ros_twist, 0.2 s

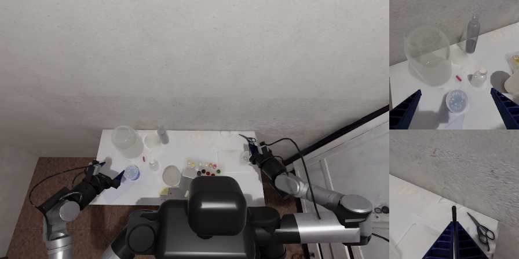R 396 -271 188, 80 41 -44, 47 -88 4, 6. L 245 418 291, 75 -31 -58, -38 -93 0, 103. Camera 47 31 1208, 40 1 -92, 1 -100 0

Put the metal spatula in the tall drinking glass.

right_twist: {linear: {x: -0.028, y: 0.001, z: -0.050}, angular: {x: 0.17, y: -0.20, z: 0.06}}
right_gripper: {position: 0.000}
left_twist: {linear: {x: 0.000, y: 0.000, z: 0.000}, angular: {x: 0.00, y: 0.00, z: 0.00}}
left_gripper: {position: 0.103}
